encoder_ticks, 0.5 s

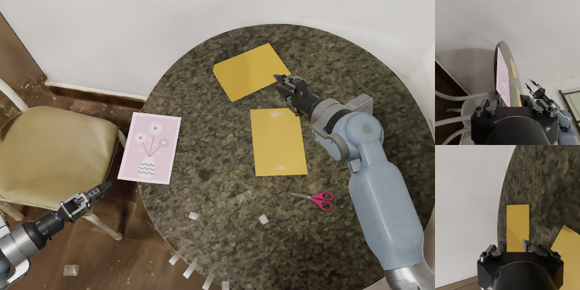R joints -29 66 4 77 124 -16 36, 708 -106 73, 72 48 -50, -42 -28 -87, 33. L joints 1 -13 94 -90 -139 -4 56, 411 280 38, 71 -68 -17, -5 -29 96, 41. Camera 151 0 910, 41 3 -91, 8 -100 0
1716,2799,2088,2925,3462,1869,2460,33,2059,1903,3121,1023,461,2000,2689,41

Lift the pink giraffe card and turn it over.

1716,2799,2088,2925,3462,1869,2460,34,2244,1767,3046,1185,310,2086,2891,40
